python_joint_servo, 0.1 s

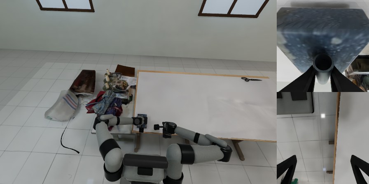R joints -54 73 -74 -141 -7 59 -58, 299 -207 246, -1 -2 -100, 100 -8 0, 89. L joints -68 29 -94 -97 -62 1 -53, 448 0 180, 50 -1 -86, 3 100 0, 23. Camera -91 33 1250, 65 1 -76, 2 -100 1
right.servo_j([-0.948, 1.280, -1.299, -2.453, -0.114, 1.030, -1.009])
right.gripper.move(0.089)
left.servo_j([-1.179, 0.498, -1.638, -1.700, -1.085, 0.013, -0.930])
left.gripper.move(0.023)

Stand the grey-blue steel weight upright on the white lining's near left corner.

left.servo_j([-1.153, 0.475, -1.638, -1.675, -1.106, 0.022, -0.918])
left.gripper.move(0.000)
